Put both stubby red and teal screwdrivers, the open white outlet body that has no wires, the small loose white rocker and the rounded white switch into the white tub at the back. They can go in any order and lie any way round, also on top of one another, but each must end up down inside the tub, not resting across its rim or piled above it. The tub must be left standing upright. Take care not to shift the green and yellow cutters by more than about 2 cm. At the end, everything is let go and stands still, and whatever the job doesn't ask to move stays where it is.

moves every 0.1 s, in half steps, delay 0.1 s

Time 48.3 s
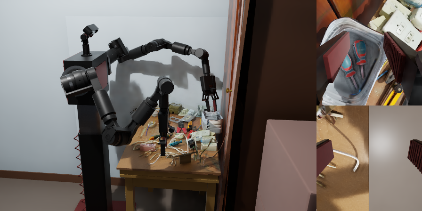C519 R506683587502600499488500401087e457652567 L585671701511589457409491459046e503575774

L496494496
L498498500
hold
hold
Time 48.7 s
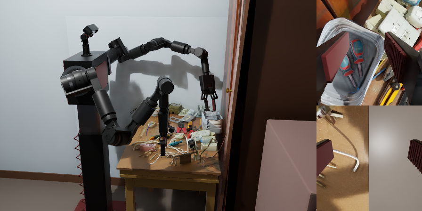C519 R506683587502600499488500401087e457652567 L584671701511590457409492459046e502573772

hold
L489506489502506500500e497504494
L451522459509524495500e487504473
L405540424519544490500e472496449
L362558403526562485500e458498430
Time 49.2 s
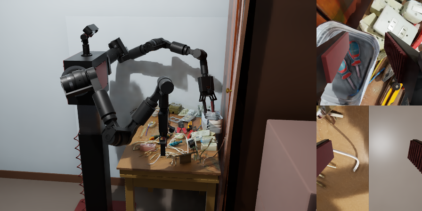C519 R506683587502600499488500401087e457652567 L578674696509592461405497470046e500574769

L337564392528578481500e445496420
L323566397530584479500e436502417
L323566409530586479500e433504421
L341556427526578479500e436506433
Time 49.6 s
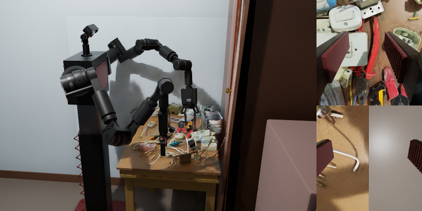C519 R506683587502600499488500401087e457652567 L545687675505597478405512528046e489573754

L373546448518562484500e446504448
L424528472511538491500e466502470
L469512489504514496500e487502487
L494502499
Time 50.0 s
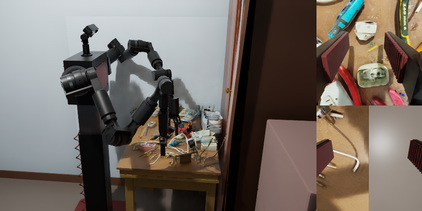C519 R506683587502600499488500401087e457652567 L522696666508599487424514563046e479575744

hold
hold
hold
L504508502500494500500
L506516503500486502500
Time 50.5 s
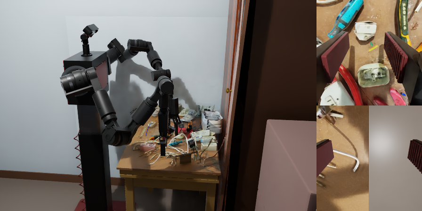C519 R506683587502600499488500401087e457652567 L522696666509599487424515563046e479575744

L506520503500486502500
L508522503500488502500e519524510
L504524502e523528511
L502524500
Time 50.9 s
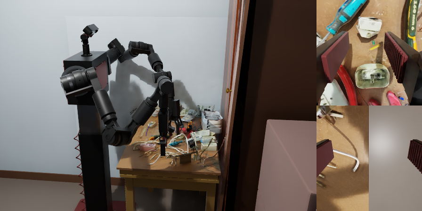C519 R506683587502600499488500401087e457652567 L524699666509599488418514556046e481579744

L502522498
L500522498
L498518496
L495516494e513524507
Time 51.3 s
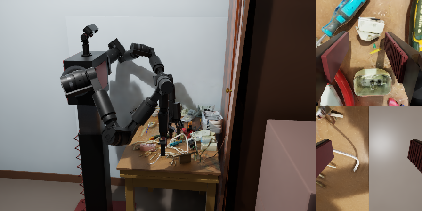C519 R506683587502600499488500401087e457652567 L525703665508599487418514555046e483584744

L493512493e515524508
L491508491
L495504492500500500460
L498502498500500500460
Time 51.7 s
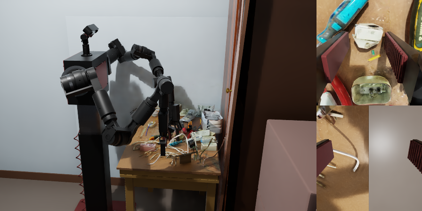C519 R506683587502600499488500401087e457652567 L524705664509599487418514555040e484588745

L500500500500500500466
L500500500500500500466
L500500500500500500466
L500470502
L500442504
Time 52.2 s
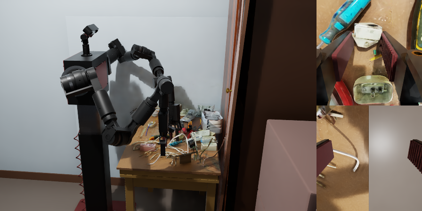C519 R506683587502600499488500401087e457652567 L523705664509599488418514556034e484587745

L515418508496490500490
L532406517492480503490e531434541
L547408523492474503490e534442549
L555412524490470503490
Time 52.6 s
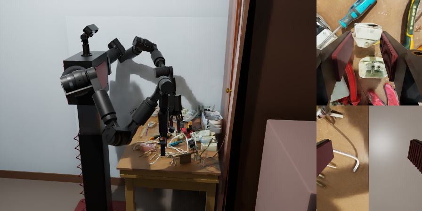C519 R506683587502600499488500401087e457652567 L527689667509599486413514546034e487575750

L542434519492476503490
L530452515494484501490
L515476506498492500490
L504492502
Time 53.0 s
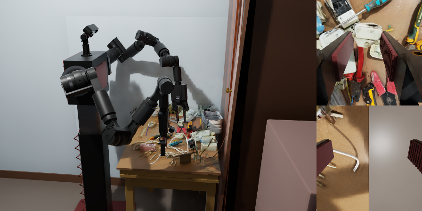C519 R506683587502600499488500401087e457652567 L535676670510598482406515532034e490568756

hold
hold
hold
L515500506498492502490e505500506
L557504526493466507490e514504517
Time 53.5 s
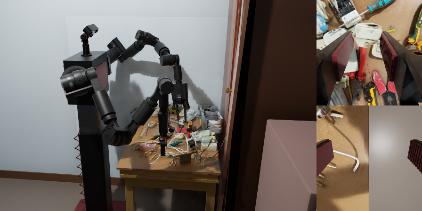C519 R506683587502600499488500401087e457652567 L536675670510598482406515530034e491568757

L609506552485436510490e525508529
L650504578479416512490e533510541
L674498597475406513490e535516544
L681490606475404509490e533518545
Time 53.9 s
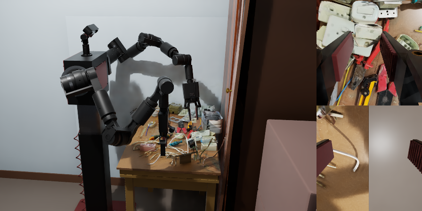C519 R506683587502600499488500401087e457652567 L559677682512596476402507479034e495569762

L665484606476414505490e529518541
L633482592480434502490e522514534
L581486559488462501490e512512521
L533496524496486500490e505506509
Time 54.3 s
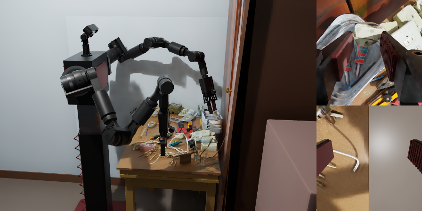C519 R506683587502600499488500401087e457652567 L590673702524592470429495429034e500572770

L507500505
hold
hold
hold
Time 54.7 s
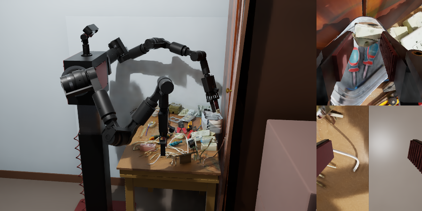C519 R506683587502600499488500401087e457652567 L593673704525592470432495426034e502573771

hold
L502510500
L502520500
L500524498
L500526498
